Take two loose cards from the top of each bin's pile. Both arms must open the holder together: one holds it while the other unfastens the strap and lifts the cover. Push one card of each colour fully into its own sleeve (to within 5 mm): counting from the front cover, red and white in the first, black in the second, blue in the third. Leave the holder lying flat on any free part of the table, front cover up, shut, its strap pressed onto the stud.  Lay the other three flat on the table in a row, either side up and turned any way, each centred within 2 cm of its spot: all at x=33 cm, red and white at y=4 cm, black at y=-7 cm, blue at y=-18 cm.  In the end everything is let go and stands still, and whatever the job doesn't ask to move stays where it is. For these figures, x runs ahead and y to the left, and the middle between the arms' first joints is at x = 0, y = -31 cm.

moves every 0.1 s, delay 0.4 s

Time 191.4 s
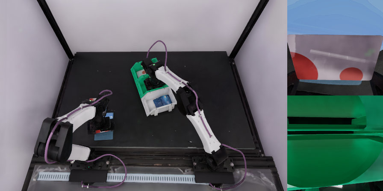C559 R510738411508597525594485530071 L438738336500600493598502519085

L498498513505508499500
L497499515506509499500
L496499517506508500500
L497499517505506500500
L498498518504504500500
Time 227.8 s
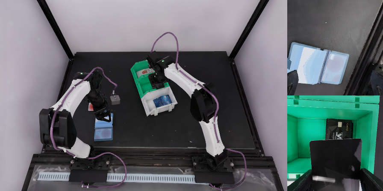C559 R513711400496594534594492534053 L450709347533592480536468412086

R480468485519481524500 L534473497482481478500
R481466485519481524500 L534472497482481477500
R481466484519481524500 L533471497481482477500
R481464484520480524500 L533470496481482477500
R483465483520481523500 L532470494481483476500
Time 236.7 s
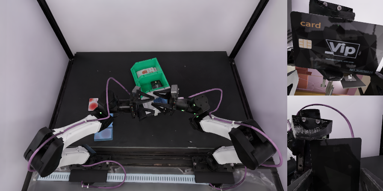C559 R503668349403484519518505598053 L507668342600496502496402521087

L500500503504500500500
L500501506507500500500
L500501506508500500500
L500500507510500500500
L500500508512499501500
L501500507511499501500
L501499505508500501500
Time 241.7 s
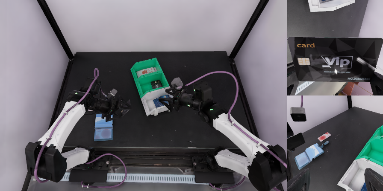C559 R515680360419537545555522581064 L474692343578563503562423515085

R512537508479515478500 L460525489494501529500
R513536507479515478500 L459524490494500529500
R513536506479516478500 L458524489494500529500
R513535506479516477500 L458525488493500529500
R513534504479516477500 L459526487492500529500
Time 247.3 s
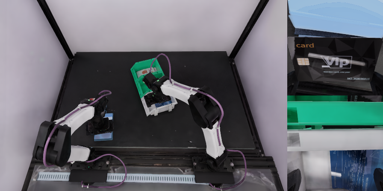C559 R511732379499598520595495530086 L437735333499599489598503519085

R507509501 L501501504
R507509501 L501501504
R507508501 L501501504
R505507500 L501501503
R503504501 L501501502
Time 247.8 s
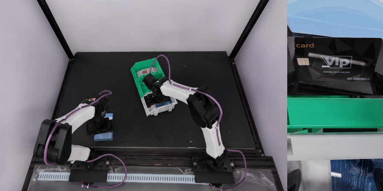C559 R511734379499598520595495530086 L437736334499599490598503519084

R502504500
R502503500
R502503500
R502503499
R502503499
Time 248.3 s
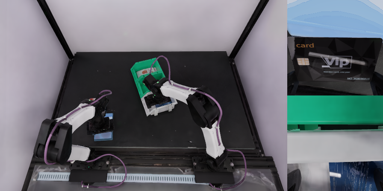C559 R511735379500598520595494530086 L438737335500600491598502519084

R502502499499500500487
R502501499499500500487 L500501500
R501501499499500500479 L500502500
R497500497498499501487 L500503500
R496500496498499502479 L500503500
R495500495497499502486 L500502500
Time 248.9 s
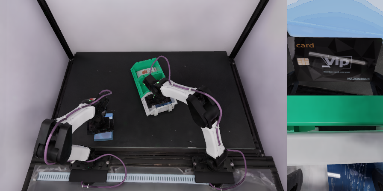C559 R512735380501598521595492529078 L438737335500600491598502519084

R494499495497499502478 L501502501
R493499494497499503486 L501502501
R493499494497499503478 L501502501
R491499493497498504486 L500502501
R491499493496498504491 L500502501
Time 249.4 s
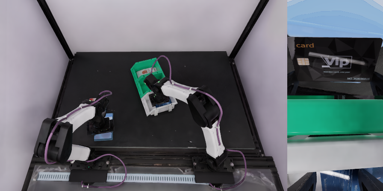C559 R514735381504597522596490528046 L437738335500600490598502519084

R491499493496498504500 L500503501
R492499493497498503500 L501502500
R494498494498499502500 L501502500
R497497497 L500502500
R499496499 L500502500
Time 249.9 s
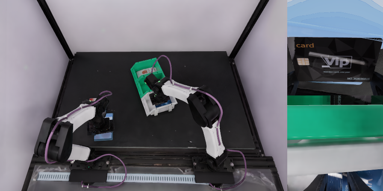C559 R514735382503597522596491527022 L438738335500600490598502519084

R500496500
R501496501
R501496501
R500496502
R499496502
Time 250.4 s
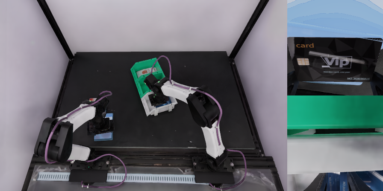C559 R512736380500598519596494529022 L438738335500600491598502519084

R500496502
R500496503
R500496503
R500496503
R500496503
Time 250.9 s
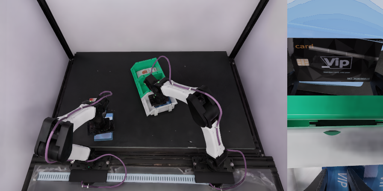C559 R512736379500598518595494529022 L438739335500600491598502519084

R500496503
R499496503
R499497502
R499497502
R499497502
R499497501
R499497501
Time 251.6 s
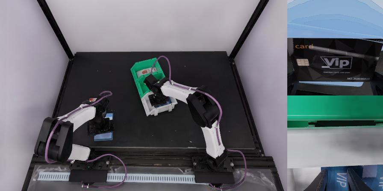C559 R513736379501598519595493529022 L438739335500600491598502519084

R499498501
R500498501
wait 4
L500500501
R500497500
R500495500
R500492500 L500500502
R500490499 L500500502
R501490499 L500499502
R501493498 L500499502
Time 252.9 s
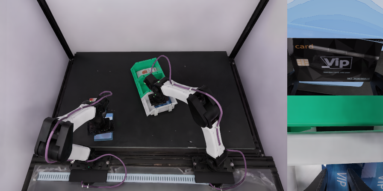C559 R512735380501598520595494529022 L438739335500600491598502519084

R502497498 L500499502
R502500498 L500499502
R502502498 L500499502
R501502499 L500499502
R501501499 L500499502
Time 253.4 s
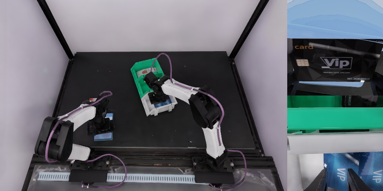C559 R512731380500598521596494529022 L438739335500600490598502519085

L501498502
L500498502
L500498502
L500499502
L500499502
L500499501
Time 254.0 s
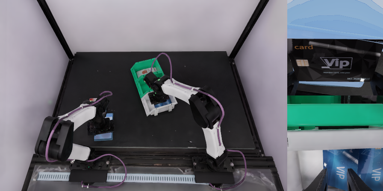C559 R512731380500598520596494529022 L438739335500600490598502519085

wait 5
R503504501498500505492 L500499501
R505506501496500509492 L500499502
R505506501496499510495 L500499502
R506507500497499510500
R503506499497498511500
R498506498499497509500 L500499501
R496506498499496507500 L500499502
R496507498500496505500
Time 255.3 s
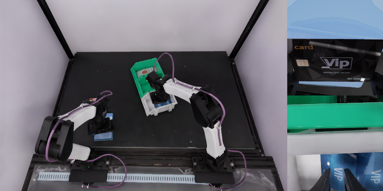C559 R514732380497598517596499527014 L438739336500600491598502519085

R497507497500497504500
R498508497500497503500
R499506497499498503500
R499504498499498502500
R499505497499498502500
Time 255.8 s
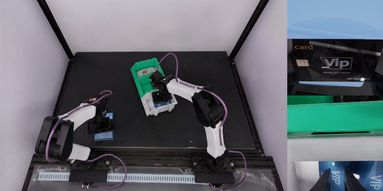C559 R514733381490598516596505527014 L438739336500600491598502519085

R500504497499498502500
R500505497
R500503498
hold
hold
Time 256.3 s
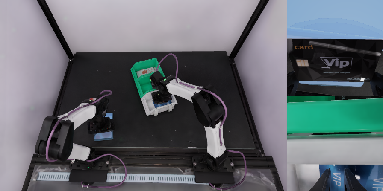C559 R514734381489598516596506528014 L438739336500600491598502519085

hold
hold
R501500499 L500501501
R501501499 L500501502
R501501499 L500501503
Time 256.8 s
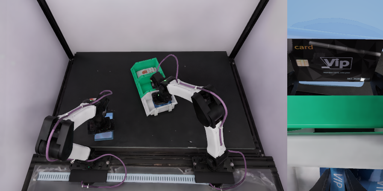C559 R514735380487598515595508529014 L438739336500600491598502519085

R501502499 L500500504
R501502499 L500500503
R501502499 L500500503
R501502499 L501500502
R501502499 L501500502
R501502499 L501500502
